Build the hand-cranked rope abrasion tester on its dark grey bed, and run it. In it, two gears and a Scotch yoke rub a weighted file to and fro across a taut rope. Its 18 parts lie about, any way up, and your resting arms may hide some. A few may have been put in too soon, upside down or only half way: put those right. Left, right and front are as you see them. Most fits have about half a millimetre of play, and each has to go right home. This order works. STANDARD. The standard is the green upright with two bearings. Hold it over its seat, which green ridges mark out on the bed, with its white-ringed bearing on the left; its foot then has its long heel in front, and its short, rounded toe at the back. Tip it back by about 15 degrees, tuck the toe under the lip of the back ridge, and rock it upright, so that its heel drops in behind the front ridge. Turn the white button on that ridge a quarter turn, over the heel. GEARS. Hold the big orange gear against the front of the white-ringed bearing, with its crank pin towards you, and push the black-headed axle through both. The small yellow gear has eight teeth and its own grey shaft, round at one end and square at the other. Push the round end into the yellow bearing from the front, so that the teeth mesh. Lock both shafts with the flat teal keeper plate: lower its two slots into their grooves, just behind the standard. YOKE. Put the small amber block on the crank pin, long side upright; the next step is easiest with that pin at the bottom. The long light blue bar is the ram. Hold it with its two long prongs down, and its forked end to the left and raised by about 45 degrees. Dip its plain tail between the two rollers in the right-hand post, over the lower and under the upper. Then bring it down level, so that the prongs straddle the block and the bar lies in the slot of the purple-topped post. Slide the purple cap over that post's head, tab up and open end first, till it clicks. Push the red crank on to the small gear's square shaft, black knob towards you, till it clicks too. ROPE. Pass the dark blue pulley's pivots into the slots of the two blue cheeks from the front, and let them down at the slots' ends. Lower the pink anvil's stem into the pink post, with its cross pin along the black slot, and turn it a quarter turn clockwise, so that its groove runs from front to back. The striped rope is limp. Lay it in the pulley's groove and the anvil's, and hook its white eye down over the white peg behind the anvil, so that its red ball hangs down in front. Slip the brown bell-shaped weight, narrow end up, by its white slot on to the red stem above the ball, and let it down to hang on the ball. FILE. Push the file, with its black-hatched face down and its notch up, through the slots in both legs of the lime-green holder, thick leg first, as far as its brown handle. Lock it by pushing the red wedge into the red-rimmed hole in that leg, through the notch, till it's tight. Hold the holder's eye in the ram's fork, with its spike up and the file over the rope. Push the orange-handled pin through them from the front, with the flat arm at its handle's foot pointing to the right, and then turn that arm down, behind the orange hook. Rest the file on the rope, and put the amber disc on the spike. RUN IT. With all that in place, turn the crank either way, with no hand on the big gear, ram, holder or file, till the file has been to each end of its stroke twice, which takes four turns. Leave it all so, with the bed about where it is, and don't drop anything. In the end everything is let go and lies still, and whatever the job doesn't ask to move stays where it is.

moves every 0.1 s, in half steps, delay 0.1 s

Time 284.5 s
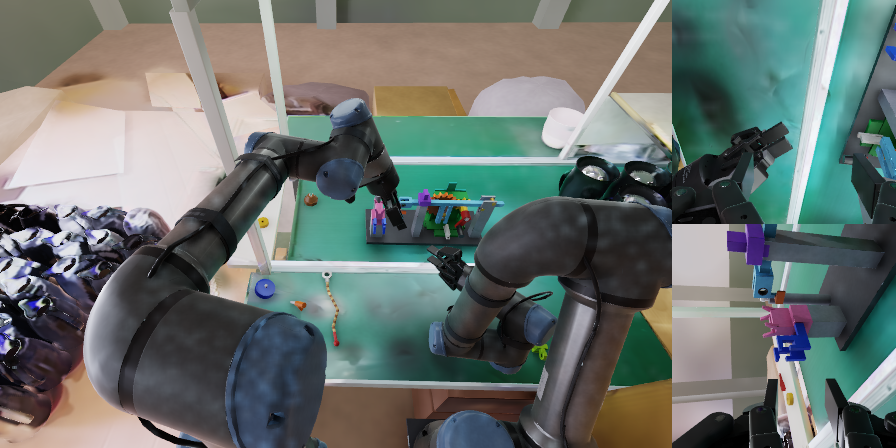C550 R561691384446526580519597482034 L531659384543590498492507599068

L366492379504476489500
L386514377504476489500
L408528382504476489500
L432538400502480491500
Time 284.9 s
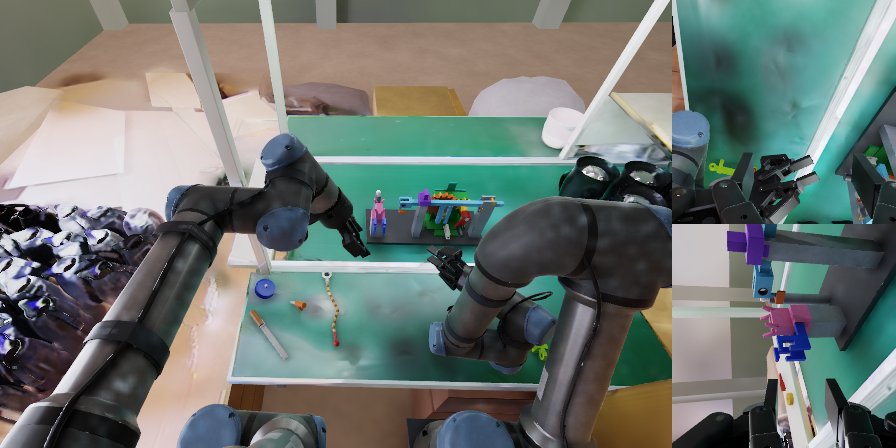C550 R561691384446526580519597482034 L510660362549587506477506597068

L453538424503484493500
L474528454503490495500
L490514480
L499502494
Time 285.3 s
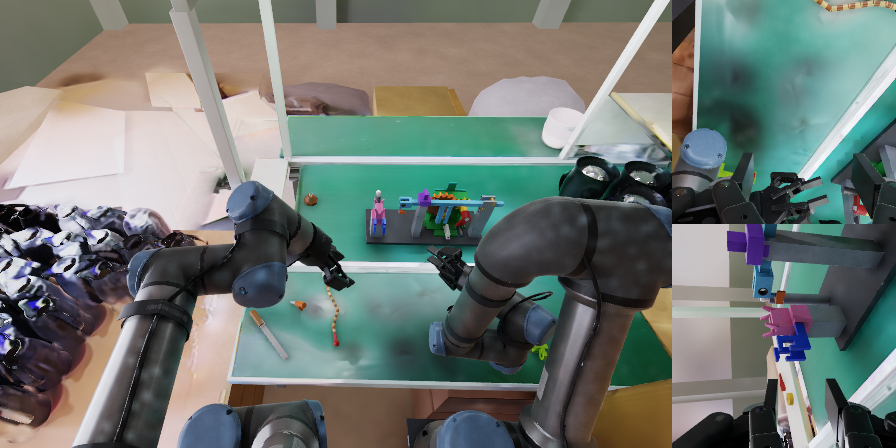C550 R561691384446526580519597482034 L503665352551585512470505595068

hold
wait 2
L488512513
L451544547503494504500
L396588587508488509500
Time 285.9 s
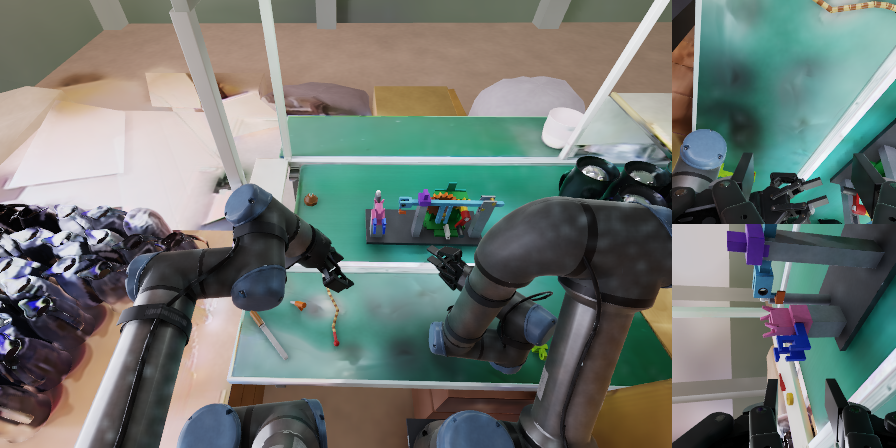C550 R561691384446526580519597482034 L499669356550585514468504595068

L341628609511482514500
L303654603512478516500
L281664578510476518500
L284660543506478519500
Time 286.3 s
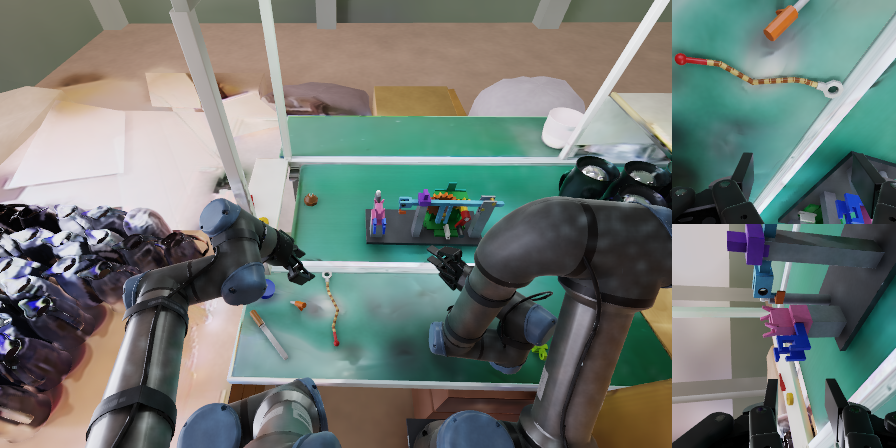C550 R561691384446526580519597482034 L469693372541588525457494590068

L308640511504482518500
L351610490503484514500
L405568485502490508500
L457532491501494504500
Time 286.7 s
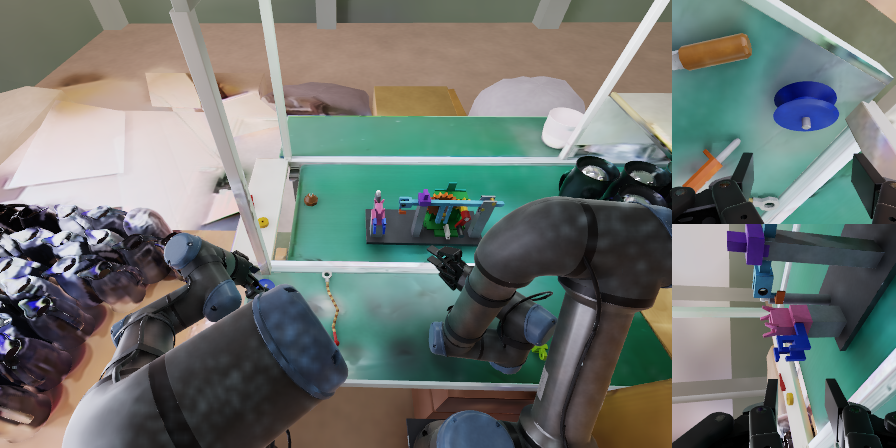C550 R561691384446526580519597482034 L440714373530591530449488585068

L489508498
hold
hold
hold
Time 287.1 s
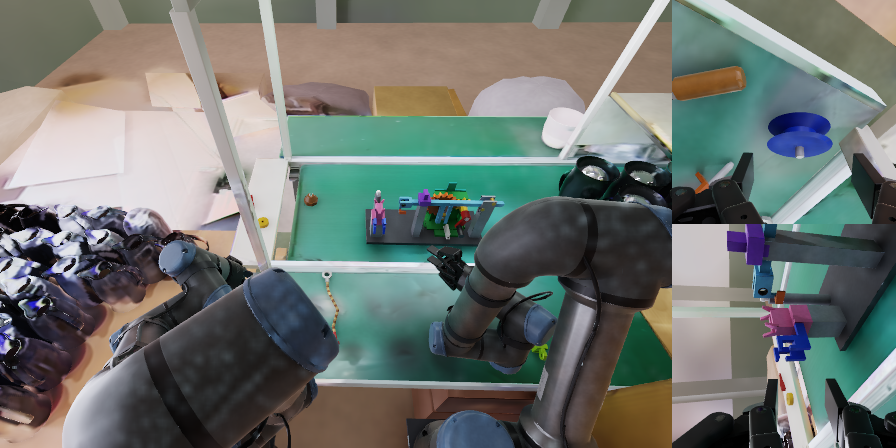C550 R561691384446526580519597482034 L439715372529591531448488585068

hold
L503510504500502500514
L506522507500502500514
L508530511500502498513
L510532510
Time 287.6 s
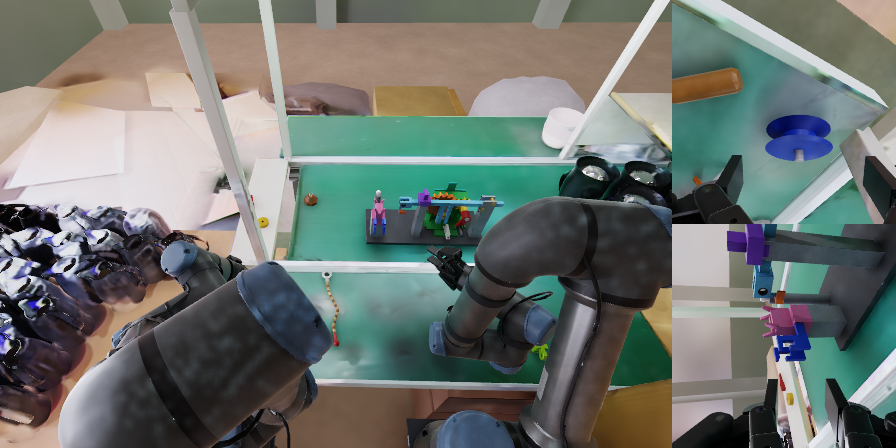C550 R561691384446526580519597482034 L439718374529591530449488585082

L510530510
L510530508
L510530508
L512532510
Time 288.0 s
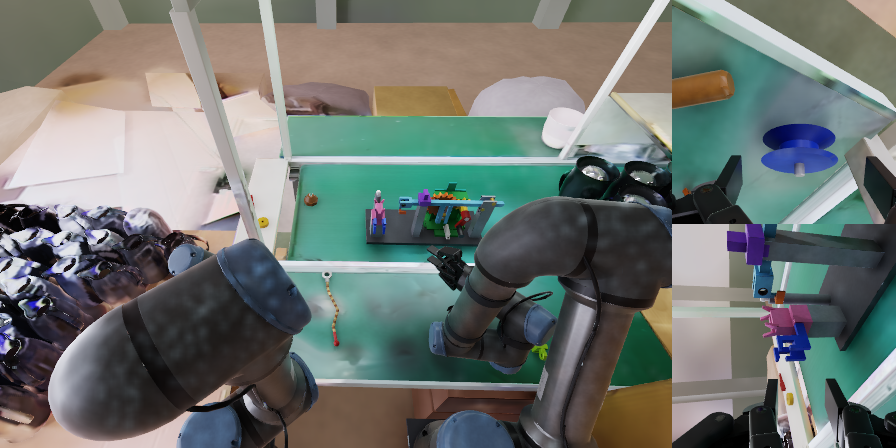C550 R561691384446526580519597482034 L441723375530591530449488585082

L512532510
L512532510
L508526507
L505514503500500500460
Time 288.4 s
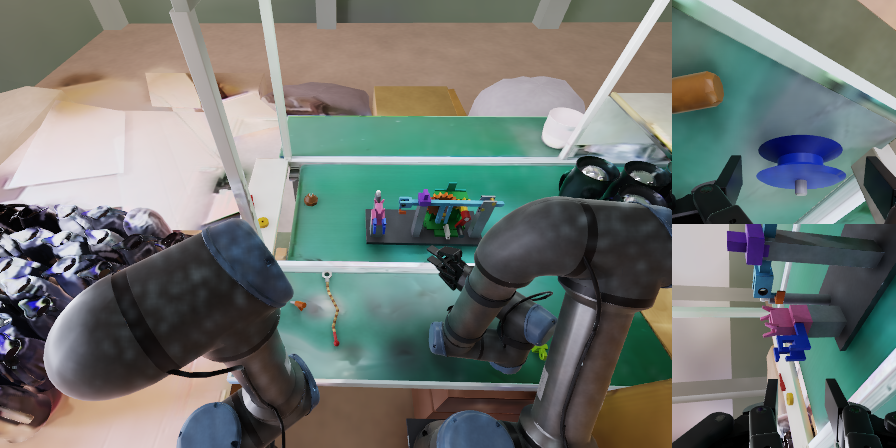C550 R561691384446526580519597482034 L443729377530590530449488585081

L502504500502500500460
L502500498500500500460
L500500500500500500460
L500500500500500500460
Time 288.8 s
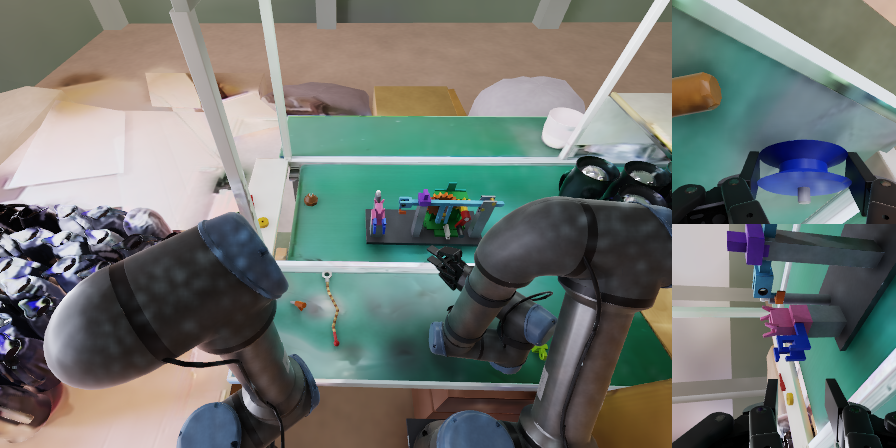C550 R561691384446526580519597482034 L443729377530590530449488585060

L500500500500500500460
L500500500500500500460
hold
hold
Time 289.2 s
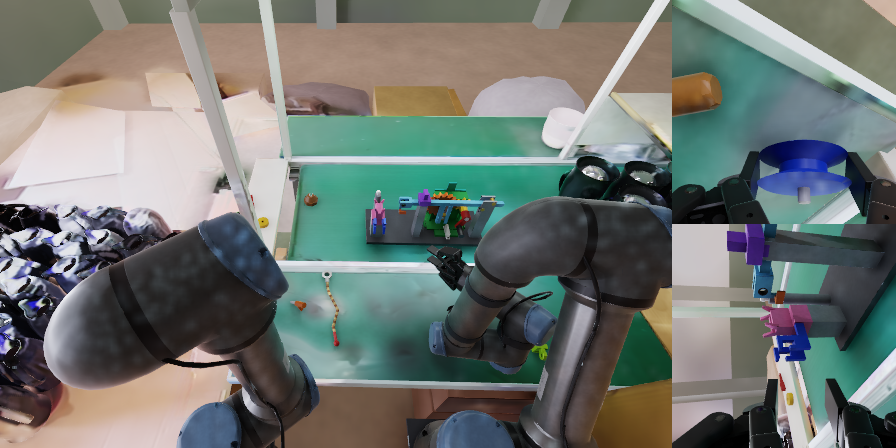C550 R561691384446526580519597482034 L443729377530590530449488585060

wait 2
L500470500
L500442500
L505428497507512503490
L511442492514524507490
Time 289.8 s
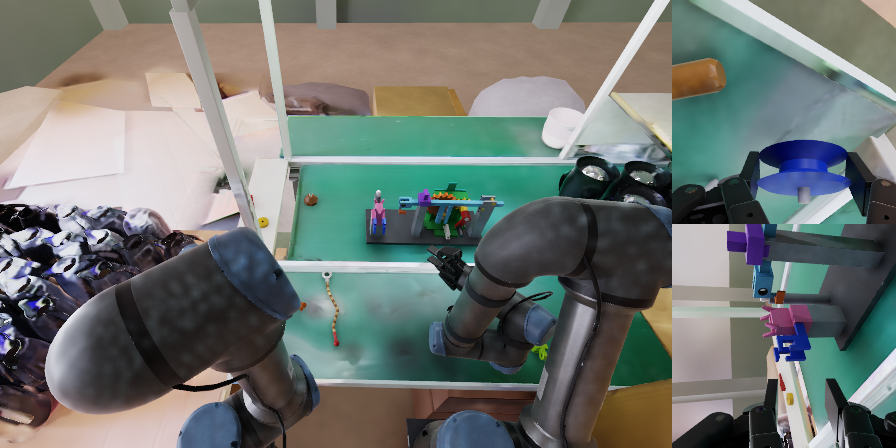C550 R561691384446526580519597482034 L443721377530590530450487586060

L516452487519534510490
L515456485519536510490
L517456484519536510490
L519458484521536512490
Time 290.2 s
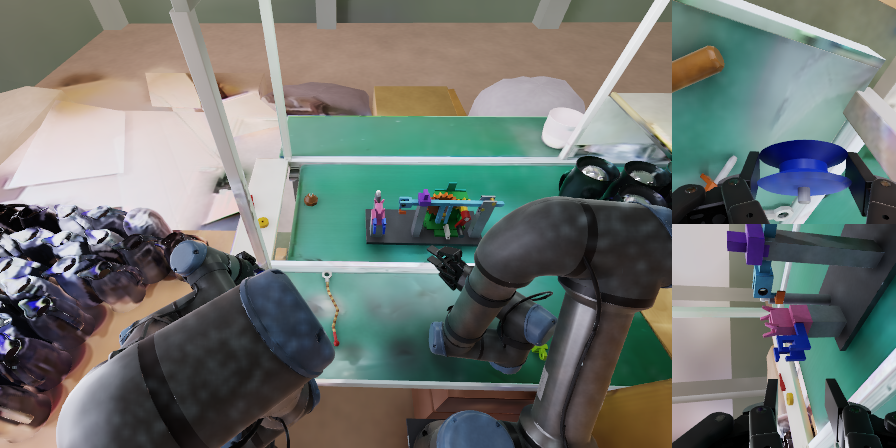C550 R561691384446526580519597482034 L446712374531588535474473593060

L521460483521536512490
L521462481521536512490
L521464481521536512490
L521466481521536514490
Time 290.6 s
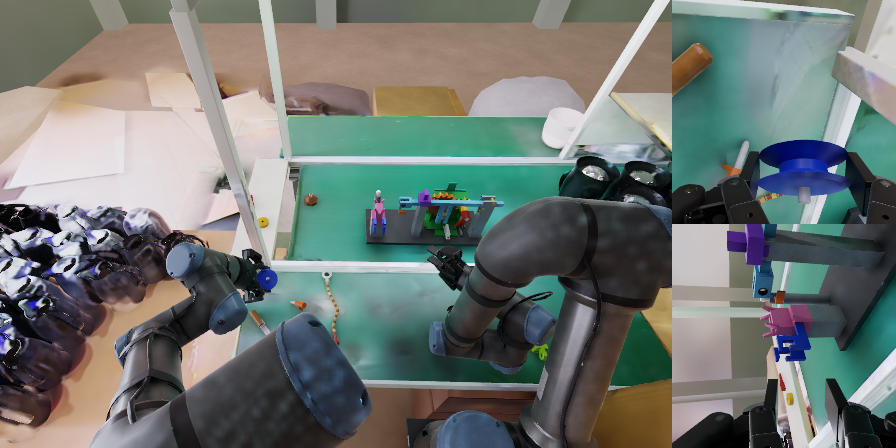C550 R561691384446526580519597482034 L449706372533586539495461592060

L521468481519536514490
L521468481519534514490
L523470481521534514490
L525472481521534514490
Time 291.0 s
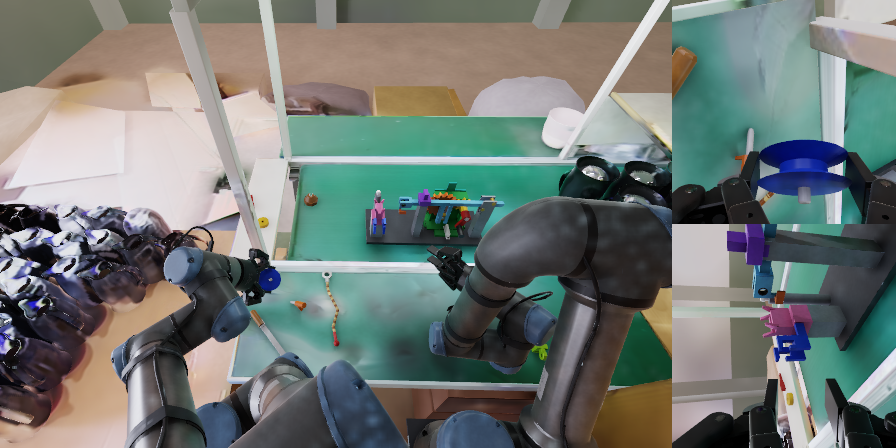C550 R561691384446526580519597482034 L453700368534584542519450585060

L525474481522534516490
L525474481520534516490
L525476481522534518490
L525478481520534516490
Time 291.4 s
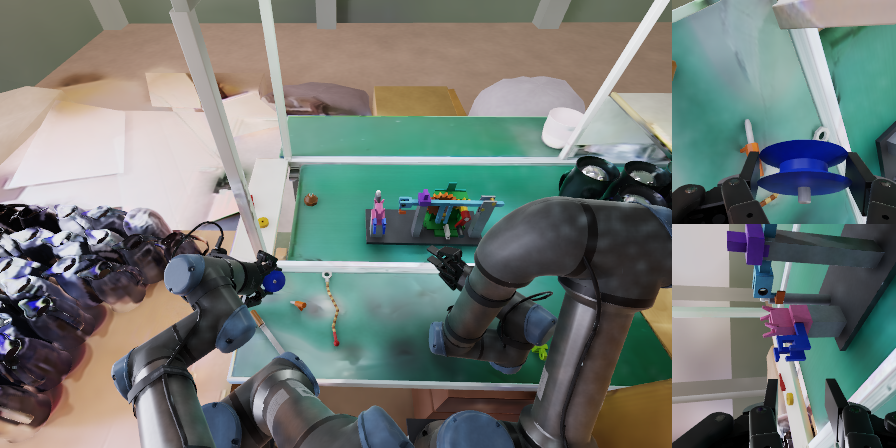C550 R561691384446526580519597482034 L457695365535582546542443571060

L525480481522532518490
L525482481520532516490
L516488488515520511490
L507496494505510505490
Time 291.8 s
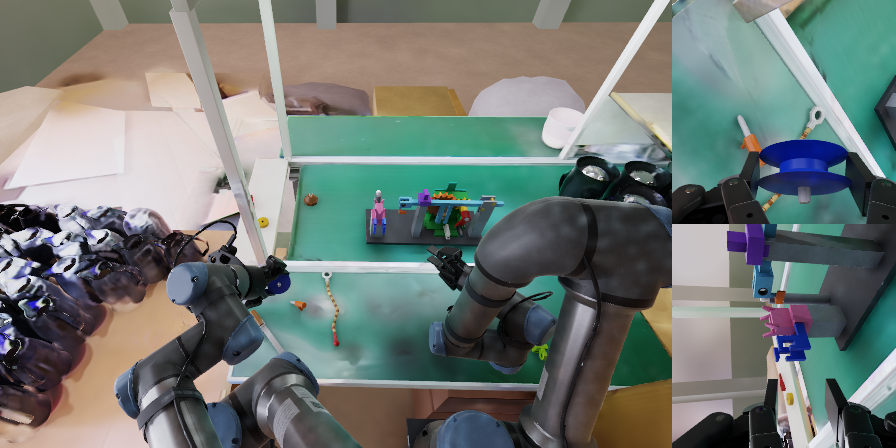C550 R561691384446526580519597482034 L461692362535580549560441554060

hold
hold
hold
hold
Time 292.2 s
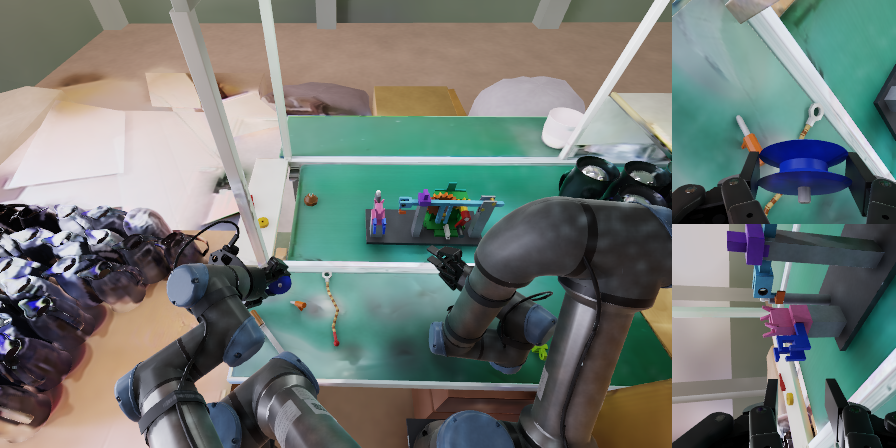C550 R561691384446526580519597482034 L461692362535580549560441553060

R498498500
R498492502498502498500
R495482505495502497500
R493472506495502495500
R491464504493500495500
R488458502493500495500
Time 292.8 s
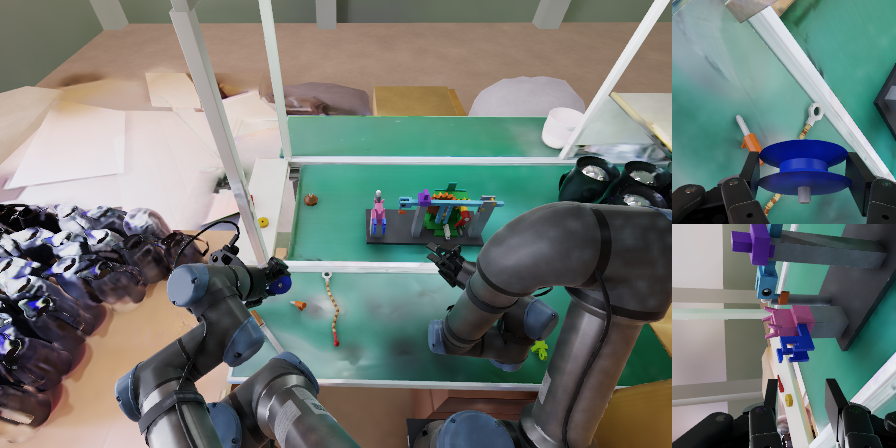C550 R560687385447530580521595479034 L461692362535580549560441553060

R487452499491500494500
R484450491492500491500
R484450483490500490500
R484454475490500490500
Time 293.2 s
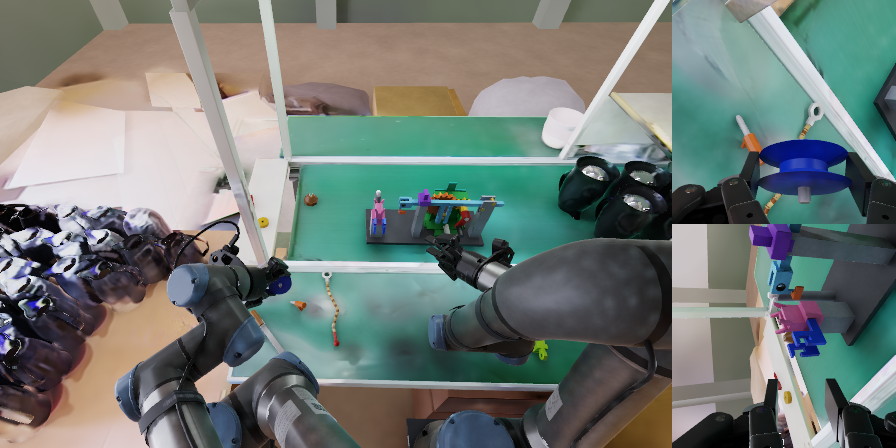C550 R557679384449537578525593473034 L461692362535580549560441553060

R487456466490500490500
R487462460490500490500
R490468453490500490500
R491474449489500488500
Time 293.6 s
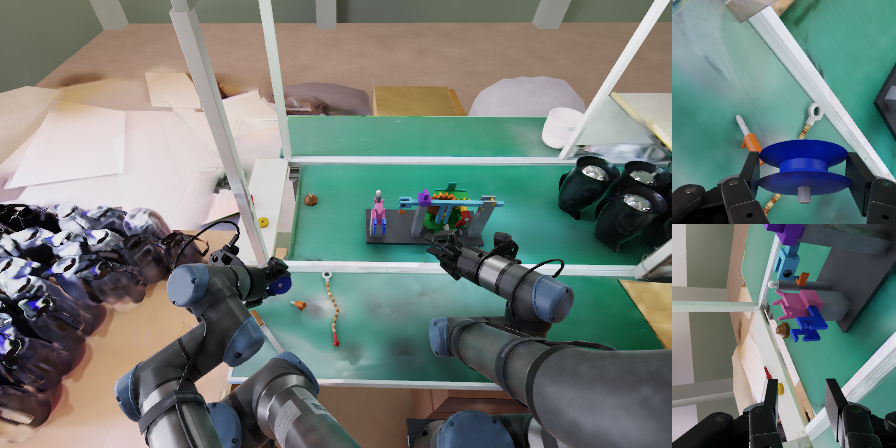C550 R555671376452546574532588465034 L461692362535580549560441553060

R495482446489500488500
R497486447492498489500
R500494449492498491500
R501496455494498491500
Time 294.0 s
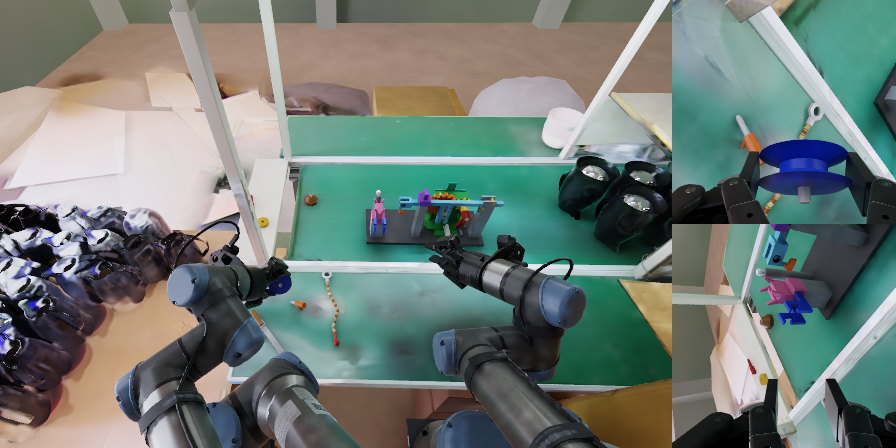C550 R554669368454553572537584461034 L461692362535580549560441553060

R502500461494500491500
R504500471497500495500
R502502481
R500502492
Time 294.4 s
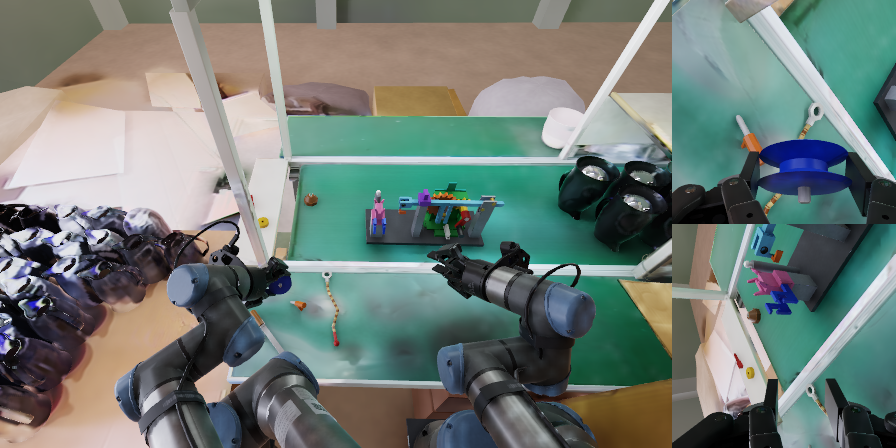C550 R555669362456556570540582459034 L461692362535580549560441553060

hold
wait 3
L501498504502502502490
L502496512507510505490
L505492523515524513490
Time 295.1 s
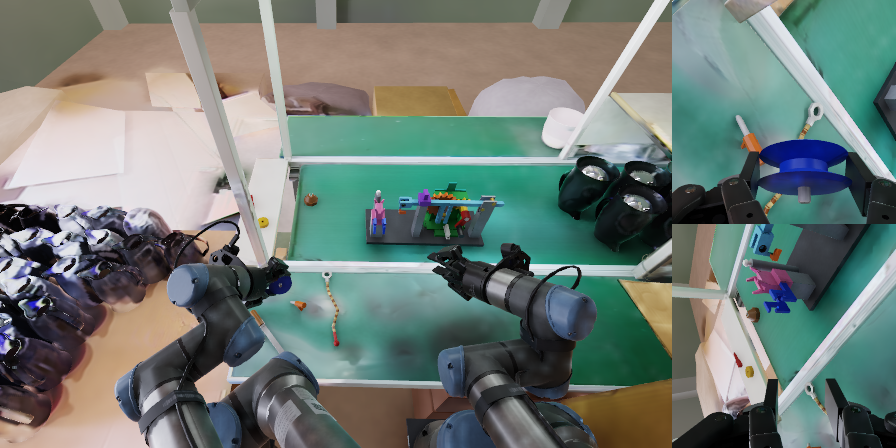C550 R555669362456556570540582459034 L462692363536579550563440549060

L510488537523536520490
L514484548530546528490
L522482557535554531490
L530482563542562536490
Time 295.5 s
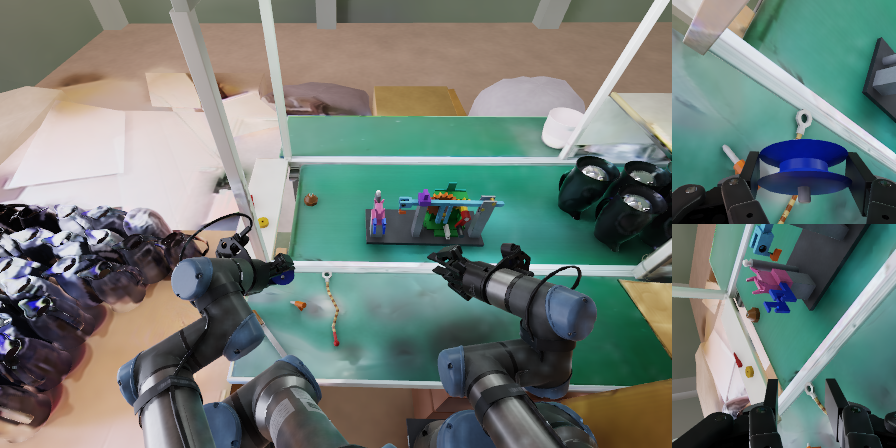C550 R555669362456556570540582459034 L464690370537576553581445523060

L541482567545568540490
L551486567550570543490
L560488563552570542490
L567490557553568540490
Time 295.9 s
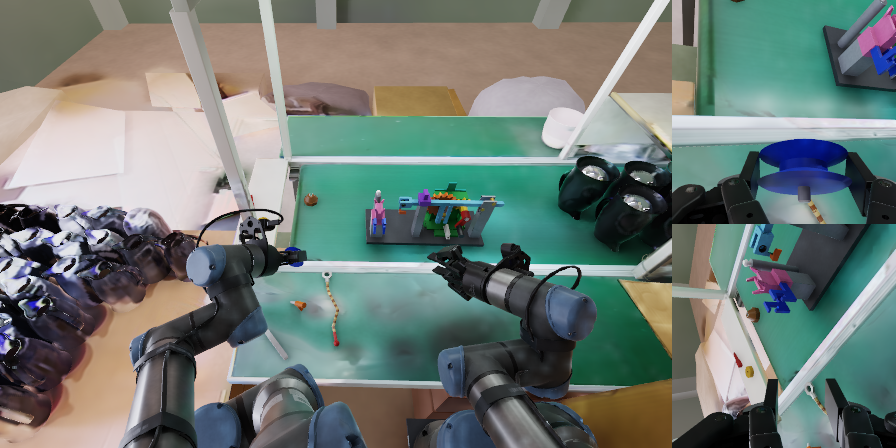C550 R555669362456556570540582459034 L472687382542570558591469471060

L572492550551566540490
L574494542551562538490
L572498534548556535490
L567498525543548528490
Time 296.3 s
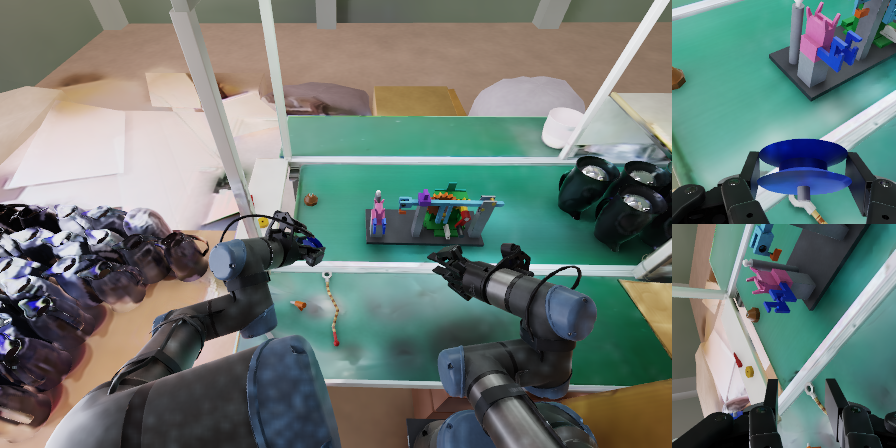C550 R555669362456556570540582459034 L487687390551561560571509431060

L559500516536538523490
L543500511528528519490
L528500506519518512490
L511498504507508505490
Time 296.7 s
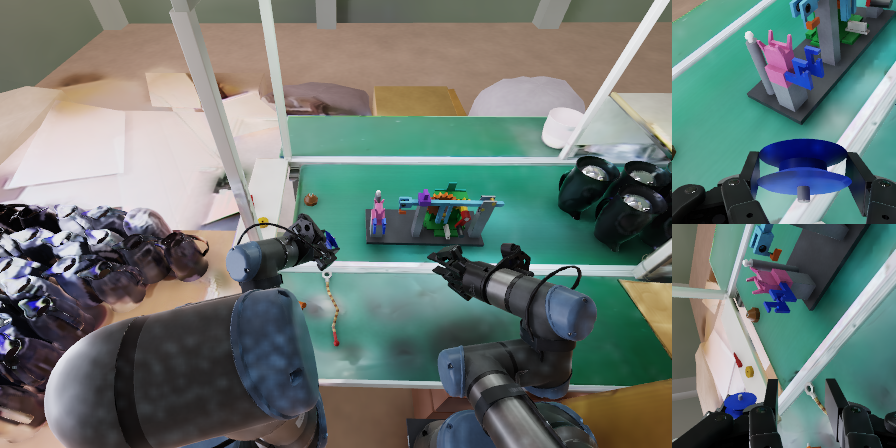C550 R555669362456556570540582459034 L495687392555557561557527423060

L502496502
L498496502
L498496502
L499496504
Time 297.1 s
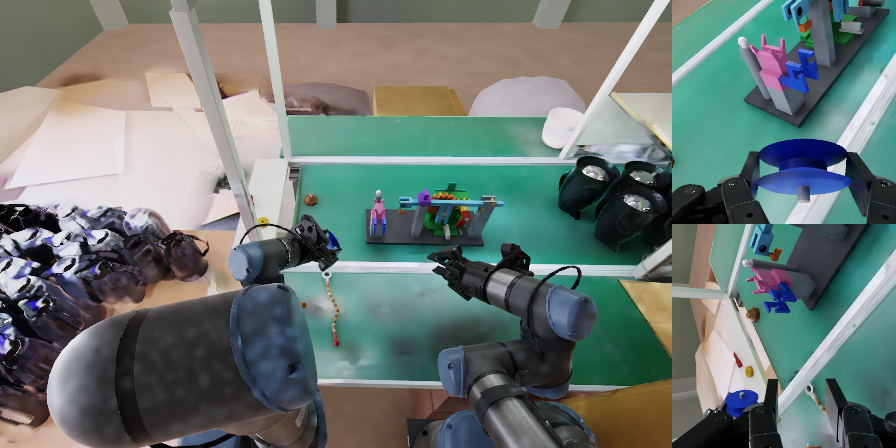C550 R555669362456556570540582459034 L495687392556557560557527422060

L498496502
hold
hold
L506500507505504503490
L523502524514514509490
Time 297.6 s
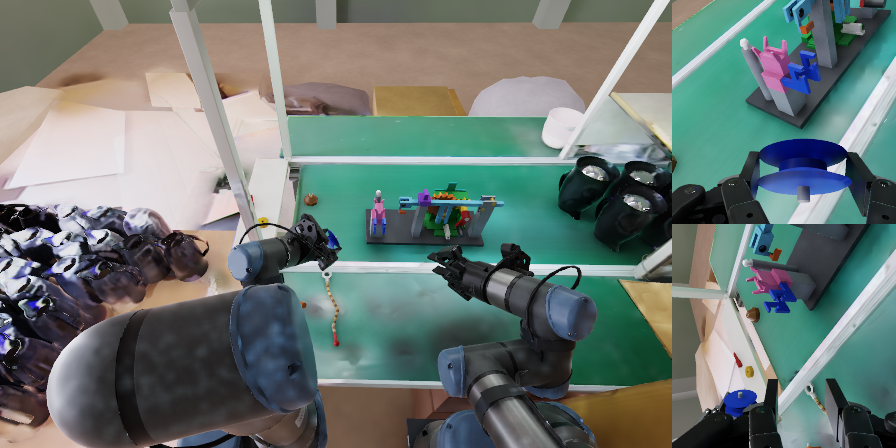C550 R555669362456556570540582459034 L495687392556557561556528422060

L551506547528528517490
L579516563540542524490
L602530569551550528490
L621544561555552529490
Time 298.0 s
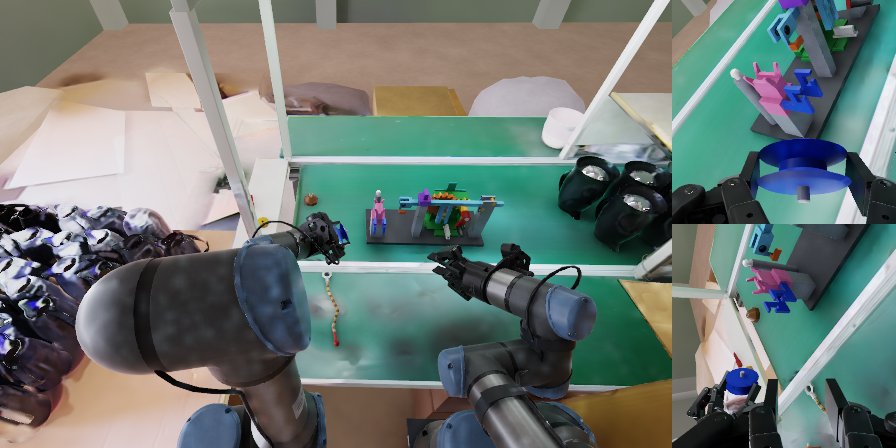C550 R555669362456556570540582459034 L507689402562551560533552421060

L630558544557550527490
L624562525552544522490
L602558511543536518490
L568542502527524511490
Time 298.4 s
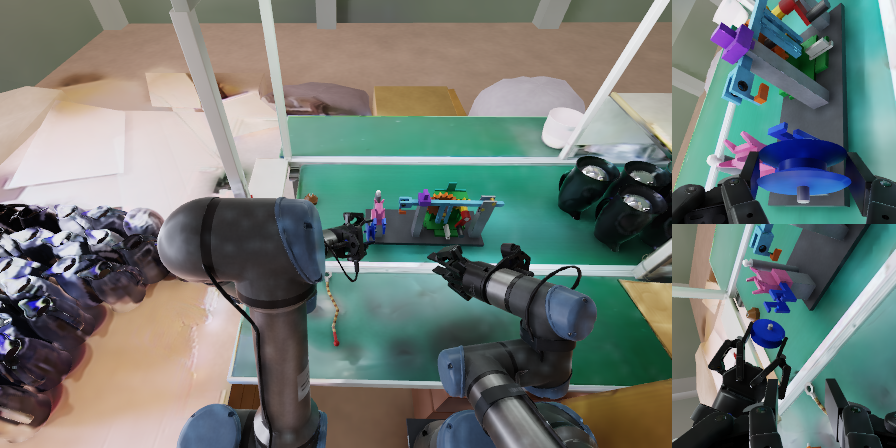C550 R555669362456556570540582459034 L528699409572542556503578438060

L533520499513512505490
L508506498
hold
hold
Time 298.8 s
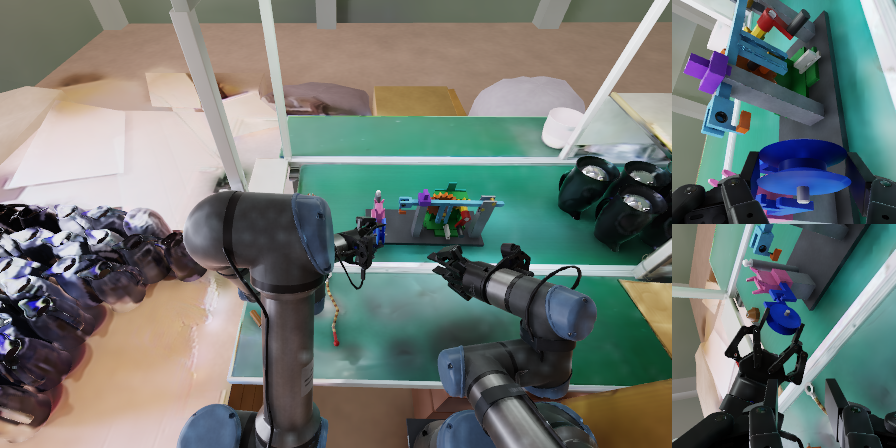C550 R555669362456556570540582459034 L532701409573540555498582443060

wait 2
L500502502
L501502504
L502500508
L502500510
L502500512
L500500510
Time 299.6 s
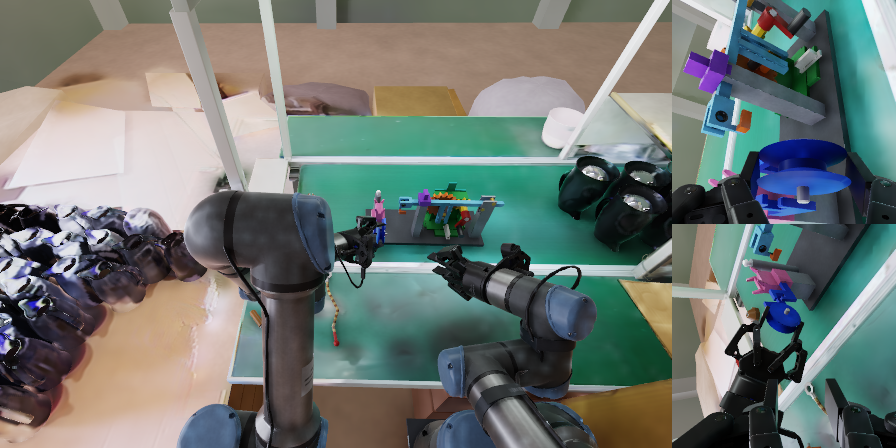C550 R555669362456556570540582459034 L532702410573540555498582443060

L500500510
L500500508
L502500510
L502500508
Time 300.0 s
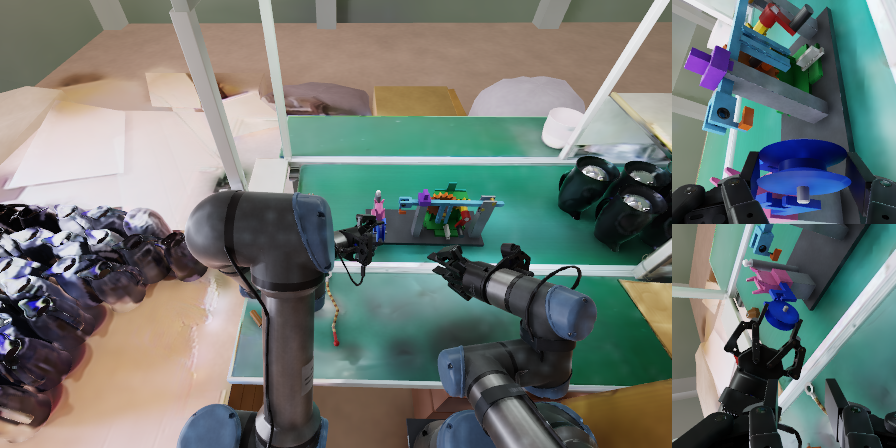C550 R555669362456556570540582459034 L532702411573540555498582442060

L502500508
L501500504
L501498504
L501498506
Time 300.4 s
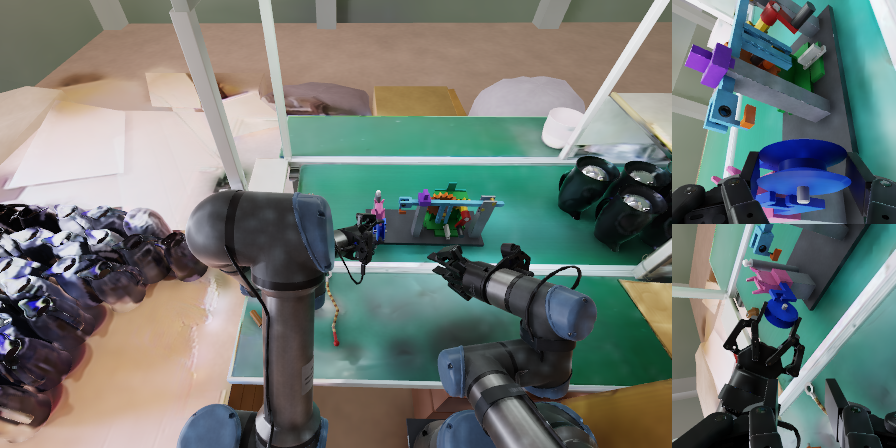C550 R555669362456556570540582459034 L532702412573540555498582442060

L501498506
L502498508
L501500506
L501500506
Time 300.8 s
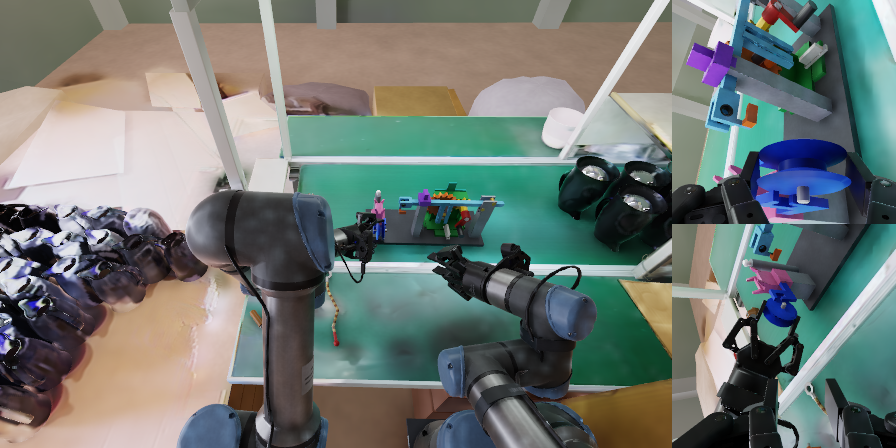C550 R555669362456556570540582459034 L532701414573540555498582442060

L501500506
L501500506
L501500506
hold
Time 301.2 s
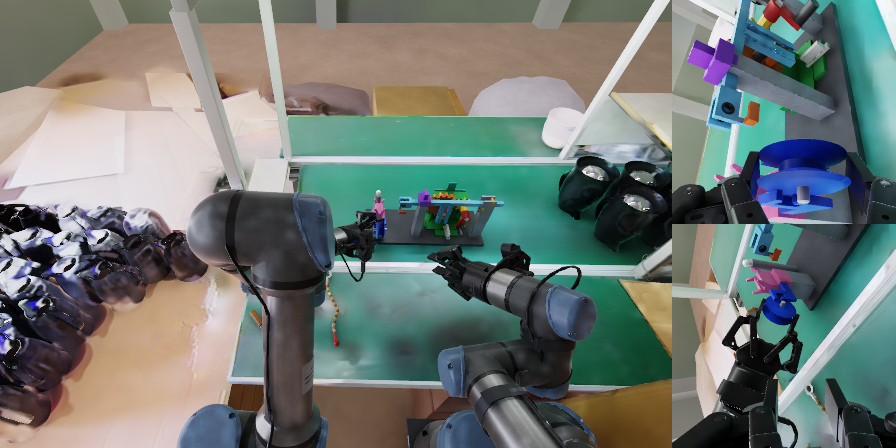C550 R555669362456556570540582459034 L532702414573540555498582442060

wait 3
L500500502
L501500504
L501500506
L501500504
L501500504
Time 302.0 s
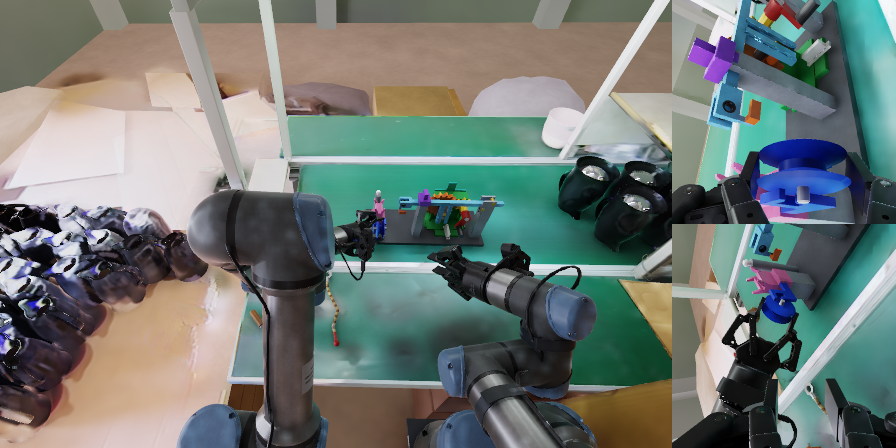C550 R555669362456556570540582459034 L533702415573540555498582442060

L501500504
L501500506
L501500504
L501500504
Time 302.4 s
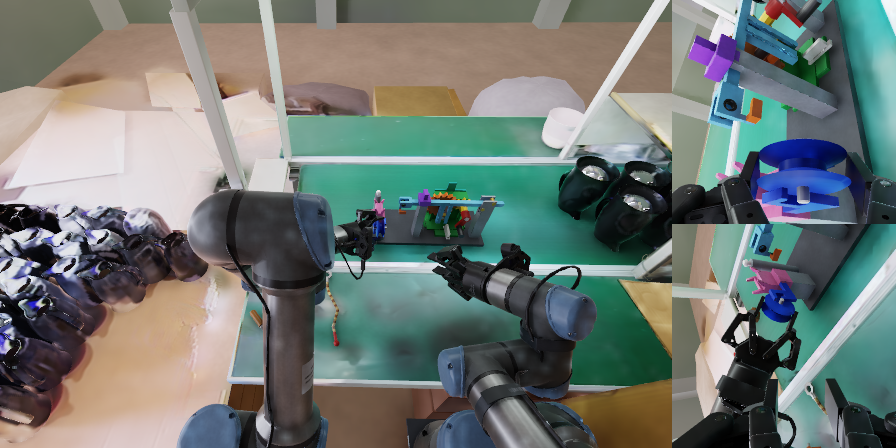C550 R555669362456556570540582459034 L533702416573540555498582442060

L501500506
L501500506
L501498504
L501498504
